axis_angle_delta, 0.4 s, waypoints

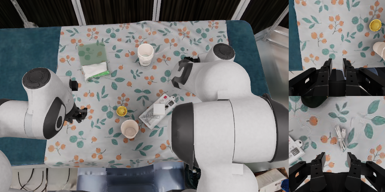R 468 -314 84, 2 -1 -100, 15 -99 1, 45. L 308 191 188, -2 -5 -100, 3 -100 5, 24. Camera 30 -48 1080, 38 -2 -92, -1 -100 2

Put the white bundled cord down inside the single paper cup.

right position: 0.7 -2.0 -1.1; rotation: 0.01 0.13 0.99 10.5
left gripper: 2.3
